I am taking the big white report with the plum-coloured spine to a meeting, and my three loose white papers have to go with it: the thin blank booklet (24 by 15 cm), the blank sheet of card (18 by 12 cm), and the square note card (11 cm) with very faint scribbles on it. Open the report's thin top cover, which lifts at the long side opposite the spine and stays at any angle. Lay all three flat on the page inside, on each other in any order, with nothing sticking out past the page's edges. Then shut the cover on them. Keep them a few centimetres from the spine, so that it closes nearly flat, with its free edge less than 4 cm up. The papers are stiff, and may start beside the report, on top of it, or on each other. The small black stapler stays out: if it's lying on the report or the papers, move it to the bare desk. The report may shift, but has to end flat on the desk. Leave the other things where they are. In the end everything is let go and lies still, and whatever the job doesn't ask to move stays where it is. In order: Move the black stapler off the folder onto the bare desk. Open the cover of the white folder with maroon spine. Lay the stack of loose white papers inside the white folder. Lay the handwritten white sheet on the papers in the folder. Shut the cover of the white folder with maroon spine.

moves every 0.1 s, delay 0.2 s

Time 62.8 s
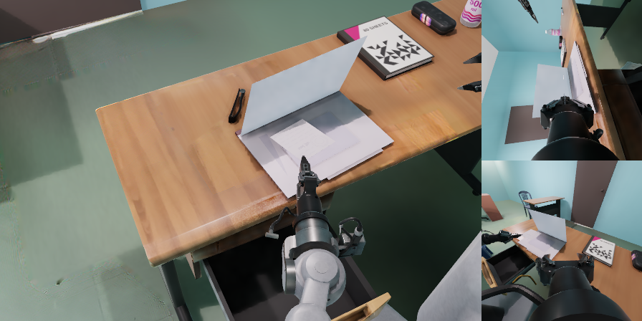C552 R620662440426557536542497591088e714633333 L535690405503516599501599484001e507680244

L519503515497504500500
L514501511498503500500
L510504508497503501500
L508507506497503501500
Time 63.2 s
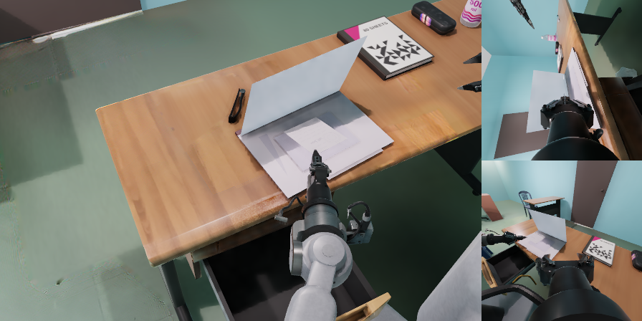C552 R620662440426557536542497591088e714633333 L542691410508520598500598480001e507682251

L507507505497503500500
L506506504497503500500
L505504504498503500500
L505505504498503500500
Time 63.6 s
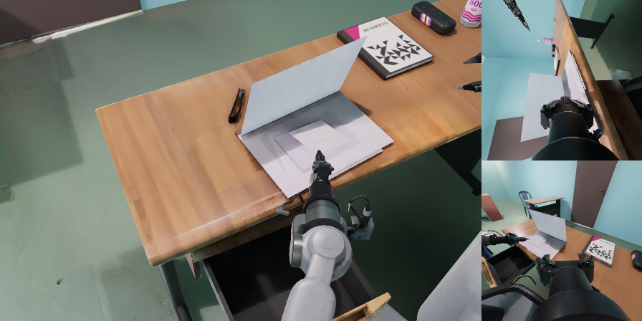C552 R620662440426557536542497591088e714633333 L545694412512525596499597475001e507682254

L505506504498502500500
L505504504499502500500
L505501503
L502500502
